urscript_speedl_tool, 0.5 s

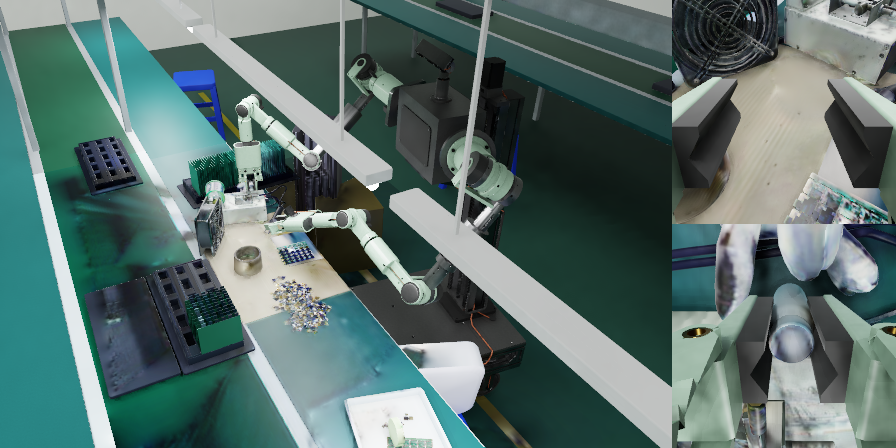R -335 1207 2017, 1 100 0, 98 -1 20, 16. L -213 1138 1671, -72 42 56, 61 0 79, 44. Camera 1282, 0 56 83, 100 0 0

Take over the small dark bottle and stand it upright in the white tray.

speedl(in_tool([-0.001, 0.000, -0.050, 0.00, 0.00, 0.00]), a=5) # right
rq_move(235) # right
speedl(in_tool([0.000, 0.000, 0.000, 0.00, 0.00, 0.00]), a=5) # left
rq_move(99) # left
